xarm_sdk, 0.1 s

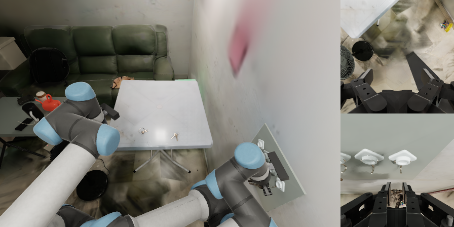R 159 -406 313, 0 -54 -84, -100 -1 0, 21. L 335 254 373, 1 1 -100, -64 -77 -1, 85. Camera -65 -12 975, 68 -3 -73, -4 -100 1
right.set_servo_cartesian([158.9, -405.6, 312.8, 180.0, -32.4, -89.5])
right.set_gripper_position(214)
left.set_servo_cartesian([335.1, 254.2, 373.2, -179.4, -0.1, -39.9])
left.set_gripper_position(849)

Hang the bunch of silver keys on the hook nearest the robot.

right.set_servo_cartesian([157.0, -406.7, 312.2, 180.1, -32.5, -91.4])
right.set_gripper_position(1)
left.set_gripper_position(850)
